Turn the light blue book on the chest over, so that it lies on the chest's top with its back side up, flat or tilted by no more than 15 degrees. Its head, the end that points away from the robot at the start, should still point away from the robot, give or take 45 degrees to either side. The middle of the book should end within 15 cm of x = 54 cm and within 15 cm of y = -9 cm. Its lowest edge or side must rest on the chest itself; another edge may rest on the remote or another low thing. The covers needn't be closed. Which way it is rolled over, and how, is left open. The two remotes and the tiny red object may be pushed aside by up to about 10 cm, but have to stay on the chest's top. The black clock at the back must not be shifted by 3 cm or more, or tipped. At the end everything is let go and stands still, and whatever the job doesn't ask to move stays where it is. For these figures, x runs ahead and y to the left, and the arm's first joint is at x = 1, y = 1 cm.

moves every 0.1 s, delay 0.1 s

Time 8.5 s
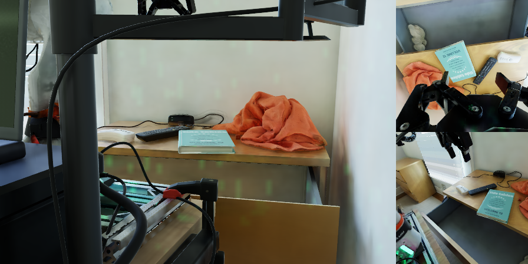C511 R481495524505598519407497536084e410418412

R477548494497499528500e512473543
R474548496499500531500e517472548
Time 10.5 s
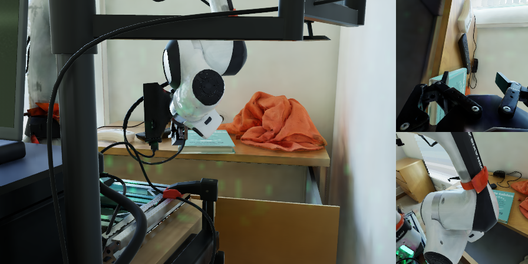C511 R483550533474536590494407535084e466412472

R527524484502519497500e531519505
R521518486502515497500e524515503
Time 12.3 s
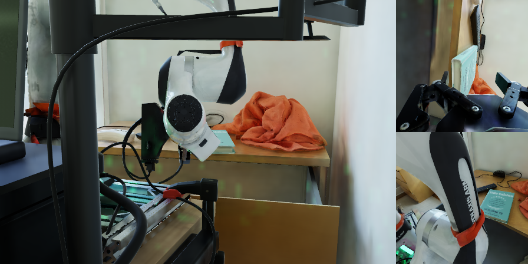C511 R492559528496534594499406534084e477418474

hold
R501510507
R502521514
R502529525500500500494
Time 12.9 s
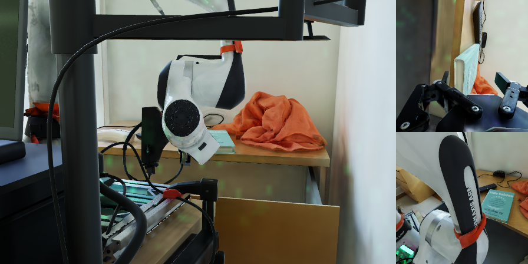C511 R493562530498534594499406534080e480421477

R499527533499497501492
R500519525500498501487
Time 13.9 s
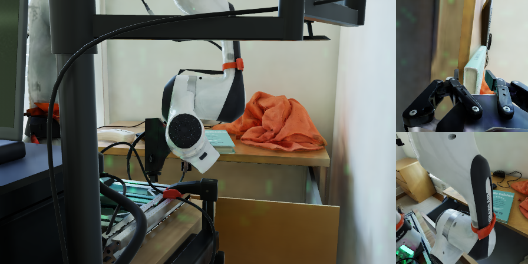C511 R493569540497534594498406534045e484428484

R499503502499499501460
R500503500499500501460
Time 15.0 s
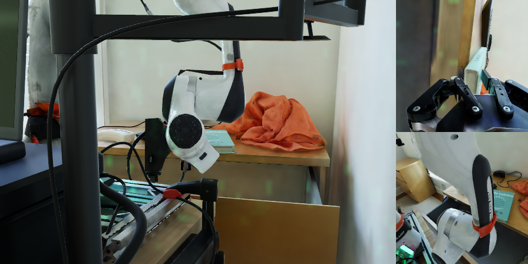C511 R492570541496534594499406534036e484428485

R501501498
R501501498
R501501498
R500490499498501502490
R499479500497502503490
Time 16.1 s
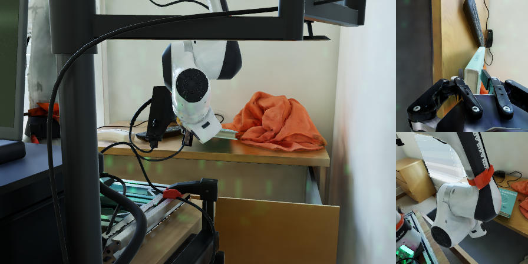C511 R495555545495547588512413547034e463412477

R493429527496510512468
R492431526493512515469
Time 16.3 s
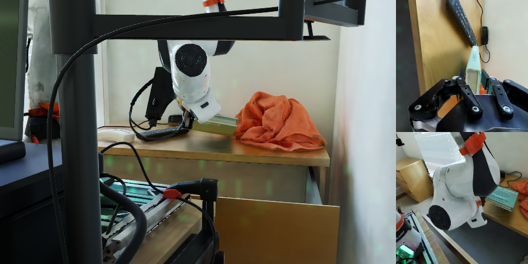C511 R496546549497551586519416550030e452406471

R492429525492513517470
R490432519491513518471
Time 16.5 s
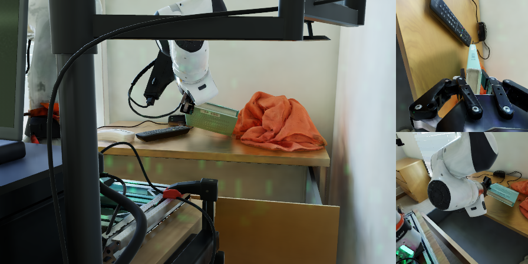C511 R497535554500557582532422554028e441403465

R489437514491513518472
R488445511492513518474
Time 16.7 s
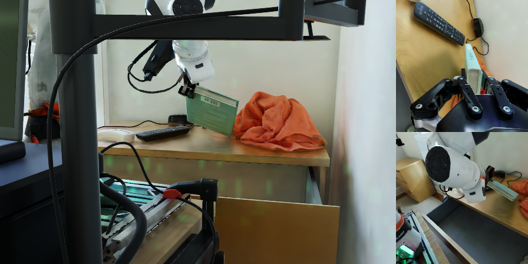C511 R497528555502562578541428556026e435402460

R487449511492513518474
R487455513495512517475
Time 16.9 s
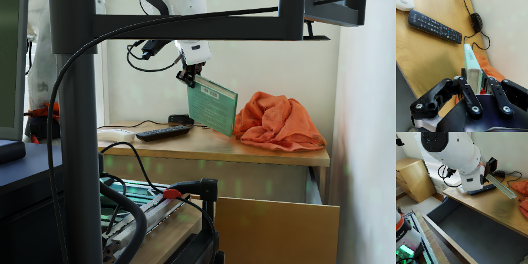C511 R498521556504568573552436556026e429402456

R487461513496510516490
R486473510498505511490
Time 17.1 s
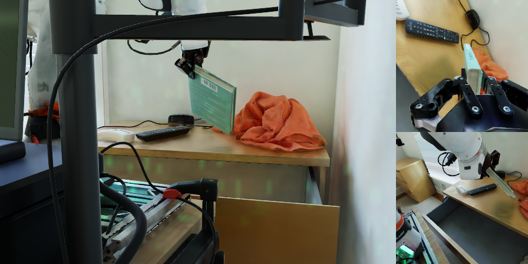C511 R499514557505572569564444553026e425402452

R484484507500500507490
R484492505501497505490
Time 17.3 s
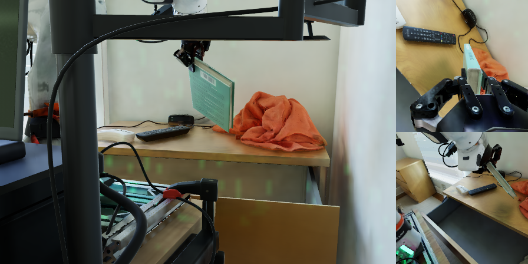C511 R499511558506573568568447551026e423403451

R484496504502495504490
R484497504502495503490
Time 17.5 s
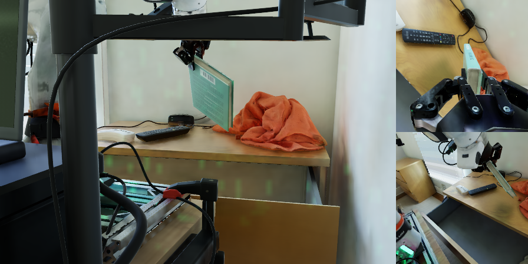C511 R499511558506573568569448550026e423403450

R484497504502494502490
R484497504502494502490
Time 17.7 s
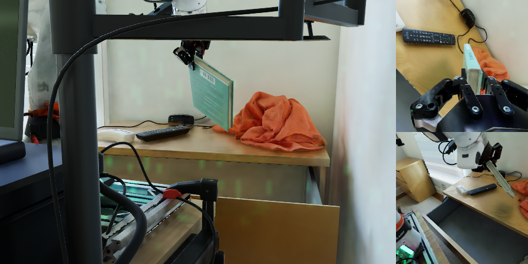C511 R499511558506573568569448550026e423403450

R485497503502495502490
R488498502501496502490
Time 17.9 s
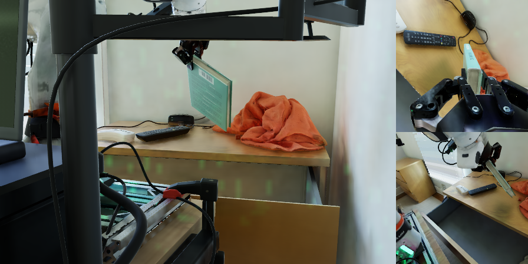C511 R497510559503573569568448551026e423403450

R493499500501497501490
R496500499
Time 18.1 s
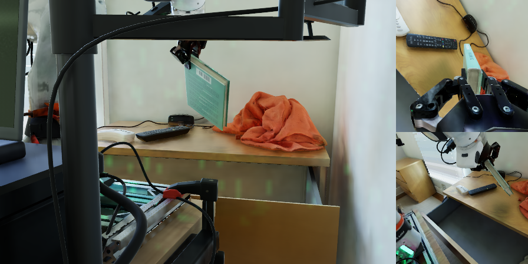C511 R495510559501572569568449553026e422403449

hold
hold
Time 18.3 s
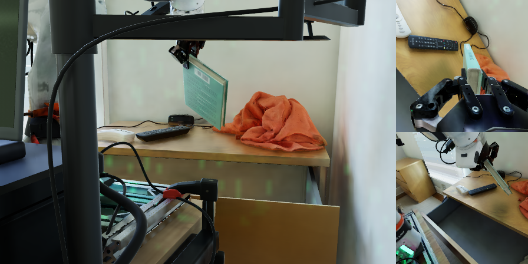C511 R495510559501572569568449553026e422403449

R502501500
R503500500
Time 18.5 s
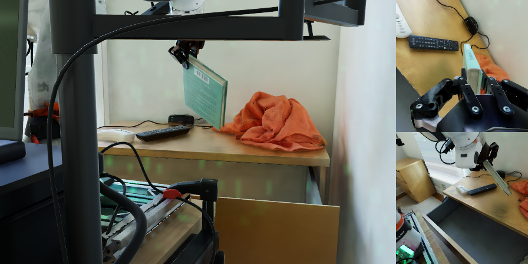C511 R494510559501572569568449553026e421403449

R503500500
R503500500
R502500501
hold
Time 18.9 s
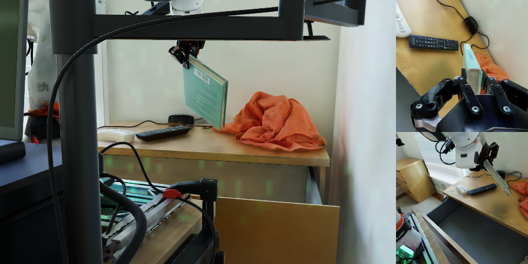C511 R495510559501572569567448553026e421403449

hold
hold
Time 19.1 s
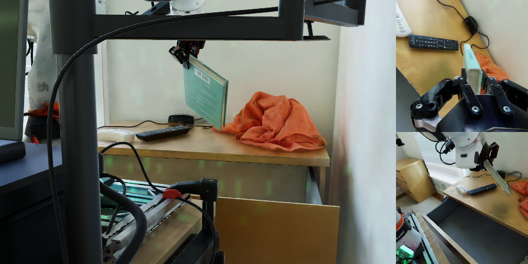C511 R495510559501572569567448553026e421403449

R502495502498504504490
R504489503495508507490
R505483504492513511490
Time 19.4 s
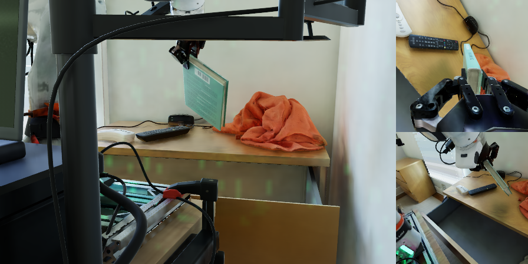C511 R495510558500573568569451553026e421403449

R505477506491517513490
R505476507490520515490
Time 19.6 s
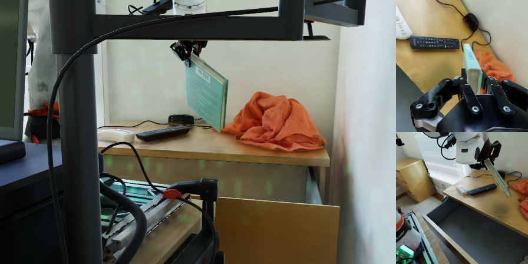C511 R497507559500577564576458550026e420403449

R505477506490522515490
R507481505491524515490
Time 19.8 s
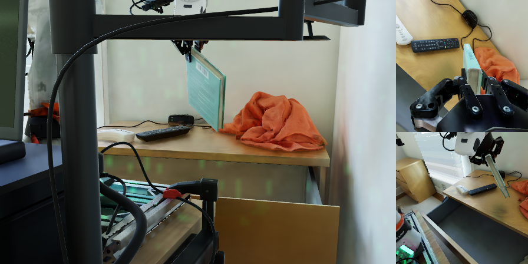C511 R497505559500579561581464546026e418403450

R507484504492524515490
R508487504493525515490
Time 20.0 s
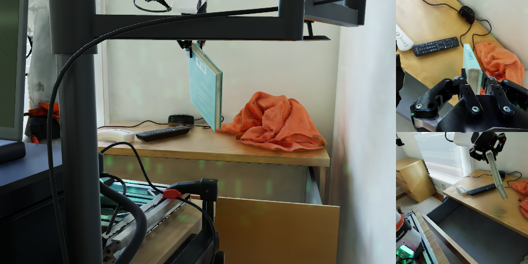C511 R499502559501583556590474536026e416404451

R508488504494525514490
R509490505495525514490
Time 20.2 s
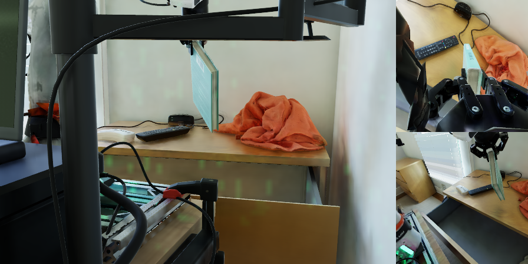C511 R500501559501584554594480528026e415404452

R509492505495525514490
R509494505497525514490
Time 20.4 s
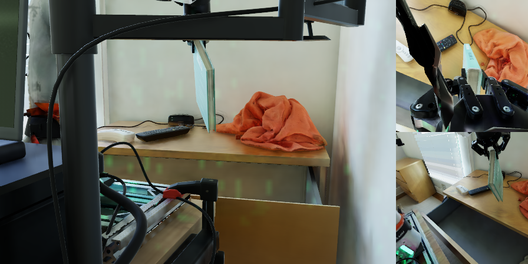C511 R501500558502586552598488517026e415404453

R509495505498526514490
R510497505499526514490
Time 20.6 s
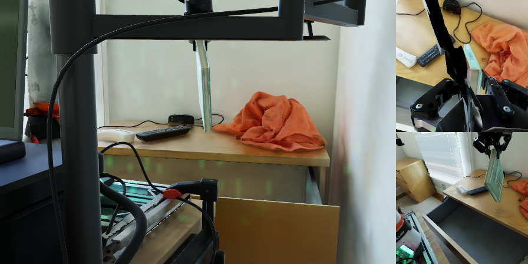C511 R503499558502586550600496502026e414404455

R510498504500526514490
R510500504501525514490
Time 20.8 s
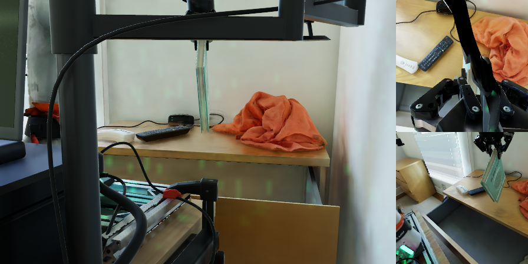C511 R504498557503587550600501493026e414404455

R510501505503525514490
R509502505505525514490
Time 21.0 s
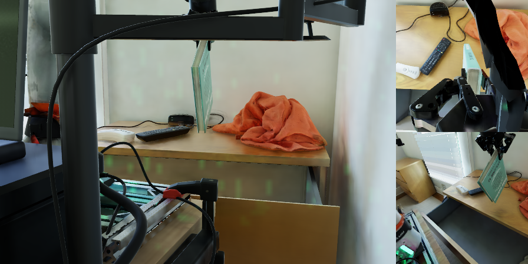C511 R506499556504587550598507481026e414404456

R508503506507526514490
R507506505508526514490
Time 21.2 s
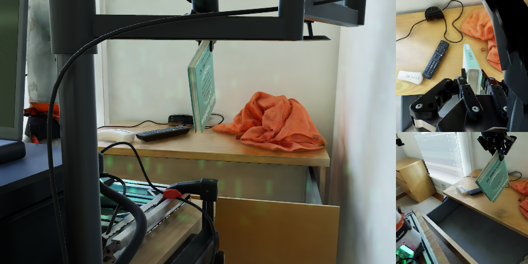C511 R508499555504586552593516467026e414404457

R507510503509526514490
R508514501510525514490
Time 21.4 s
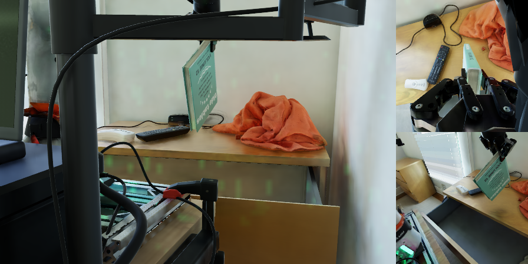C511 R508499555503584554589522460026e414404457

R509517500510525514490
R509520498511525514490
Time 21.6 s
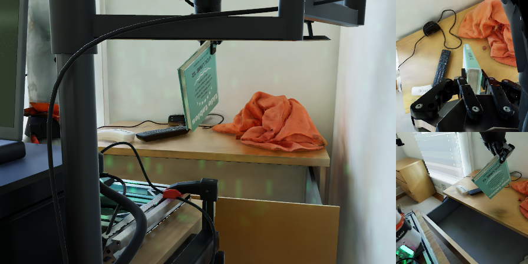C511 R509501554503582558582530452026e415404457

R509522497512525514490
R508525497512524515490
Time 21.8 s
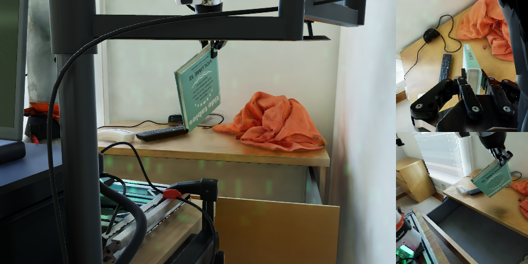C511 R510504553505578563572541444026e416404458

R506528497513522515490
R505532496513520514490
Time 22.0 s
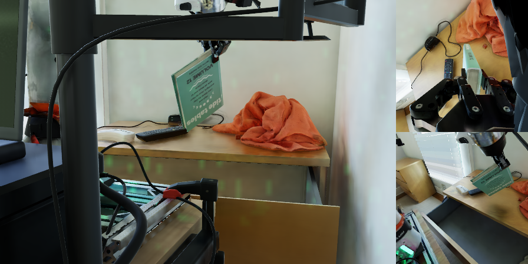C511 R511507552506573568562551440026e419403458

R505536495513520514490
R505541494513519515490
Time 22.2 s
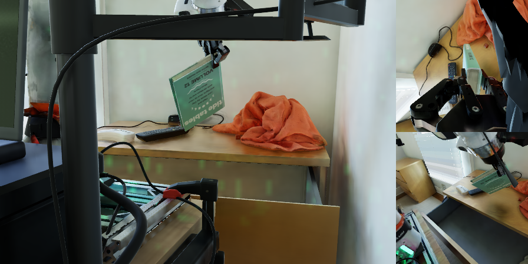C511 R511510552507569572555558439026e421403458

R504545493514518516490
R503549493514517517490
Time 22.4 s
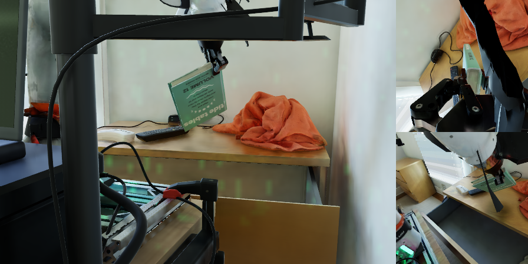C511 R513516550510563577542567439026e426402460

R501552494516515518490
R500539497511510513490
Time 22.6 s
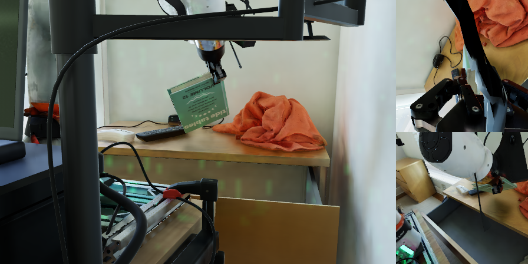C511 R513521549511559580535573441026e431402461

R500539493511510513490
R500540490513510514490
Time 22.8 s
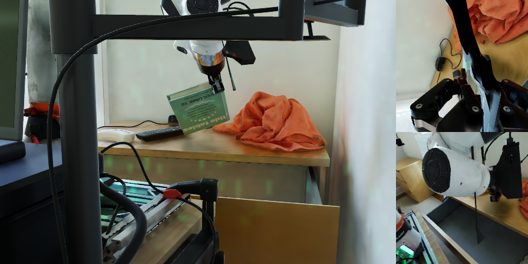C511 R514528547512554583526579445026e439403464

R498533491511509513490
R497536485511508513490
